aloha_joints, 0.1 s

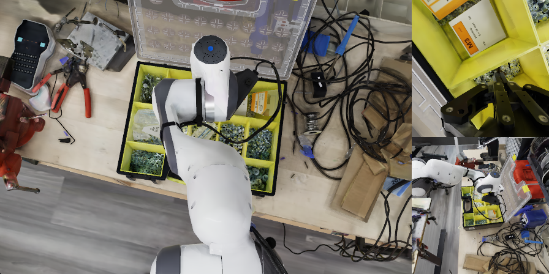R joints 8 48 7 -79 -5 129 -52, 717 162 61, 0 0 -100, -92 39 -1, 4. Camera 359 89 1247, 20 5 -98, 23 -97 0
[0.137, 0.845, 0.115, -1.382, -0.096, 2.248, -0.903, 0.04]

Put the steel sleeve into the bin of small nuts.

[0.137, 0.840, 0.115, -1.394, -0.096, 2.254, -0.904, 0.00]
